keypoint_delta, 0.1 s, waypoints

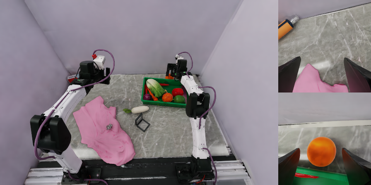R 278 723 780, -8 50 87, 99 10 3, 85. L -232 582 589, 17 45 88, 98 5 -21, 85. Camera 823, 0 79 62, 100 -1 0

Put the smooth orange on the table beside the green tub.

R498532507493512491502513492 L500500500
